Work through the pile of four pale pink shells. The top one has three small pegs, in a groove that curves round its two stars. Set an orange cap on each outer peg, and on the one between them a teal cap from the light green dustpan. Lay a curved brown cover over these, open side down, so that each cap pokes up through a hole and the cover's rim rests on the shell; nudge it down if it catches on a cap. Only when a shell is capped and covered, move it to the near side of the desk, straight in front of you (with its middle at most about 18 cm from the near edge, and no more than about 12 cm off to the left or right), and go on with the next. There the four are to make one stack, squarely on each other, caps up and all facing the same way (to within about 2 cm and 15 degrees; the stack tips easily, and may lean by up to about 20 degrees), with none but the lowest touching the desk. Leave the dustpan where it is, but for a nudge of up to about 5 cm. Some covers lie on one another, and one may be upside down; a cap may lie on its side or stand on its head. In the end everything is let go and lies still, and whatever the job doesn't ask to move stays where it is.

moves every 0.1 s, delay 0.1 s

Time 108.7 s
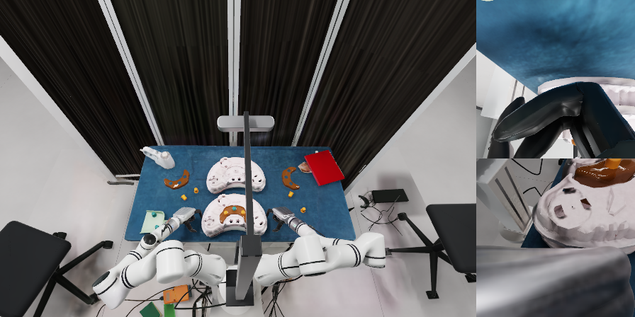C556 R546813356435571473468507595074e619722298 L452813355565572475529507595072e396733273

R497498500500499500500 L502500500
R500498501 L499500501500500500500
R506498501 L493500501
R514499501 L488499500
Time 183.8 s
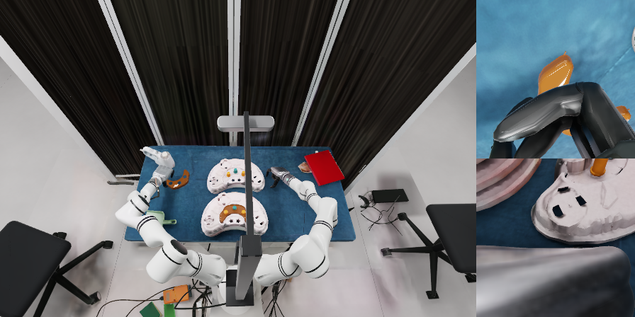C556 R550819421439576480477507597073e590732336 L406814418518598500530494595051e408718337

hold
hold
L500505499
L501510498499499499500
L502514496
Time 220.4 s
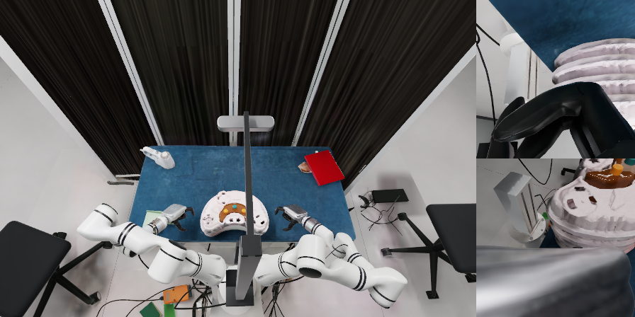C556 R559792351433570475462496592076e617716269 L441792350564574478537496593073e393693317

R527481498 L472482498
R530472498 L470473498
R526475500 L472475500
R518482500 L481481501
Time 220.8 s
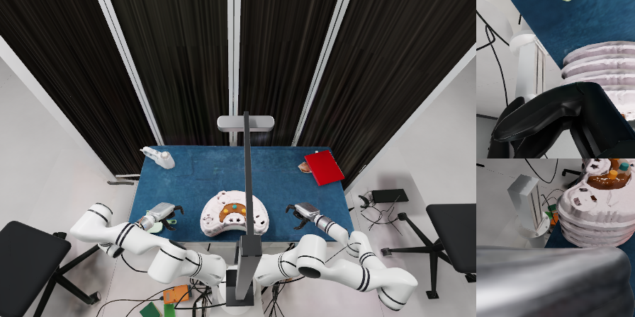C556 R569784351433570475462496593076e618707267 L430784349564574478537496593073e393686314

R509490500 L492490501
R504497500 L497497501
Re499503497
Re499503497
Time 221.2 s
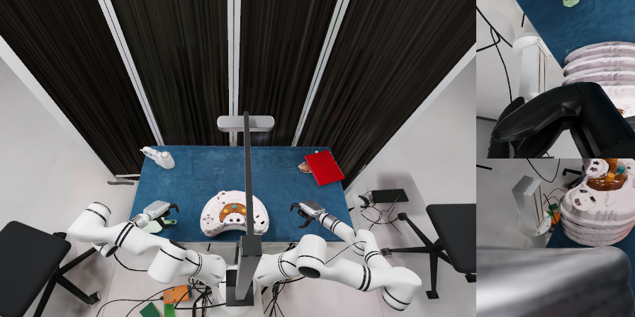C556 R572781351433570475463497593076e618704267 L428781349563575478537496593073e394683313

hold
hold
hold
hold
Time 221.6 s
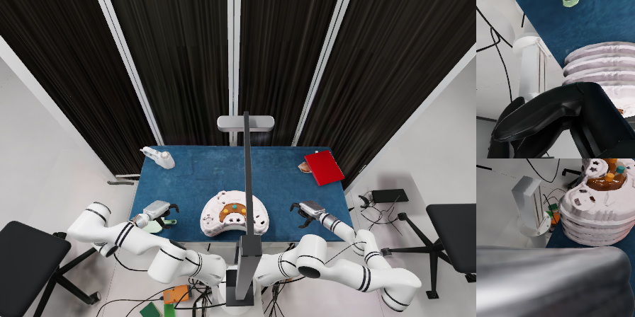C556 R571781351433570475462496593076e618704266 L428781349563575479537496593073e394683313

hold
hold
hold
hold
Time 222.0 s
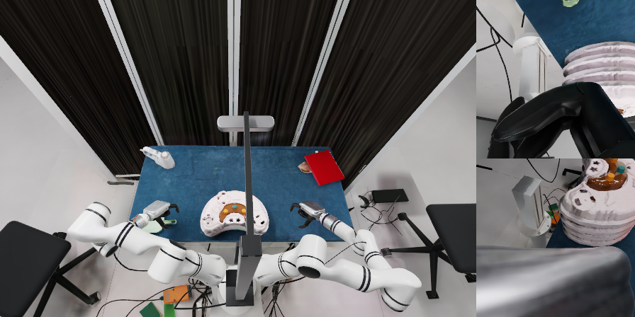C556 R572781351433570475462496593076e618704266 L428781349563575478537496593073e394683313

hold
hold
hold
hold
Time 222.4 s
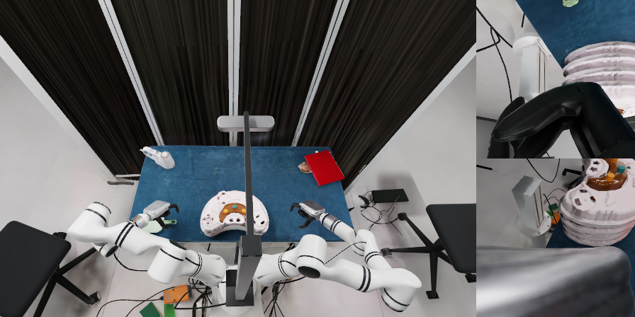C556 R572781351433570475462496593076e618704266 L428781349563575478537495593073e394683313

hold
hold
hold
hold
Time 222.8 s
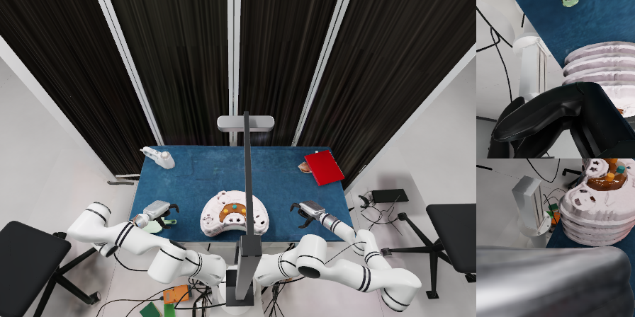C556 R572781351433570475462496593076e618704266 L428781349563575478537495593073e394683313

done
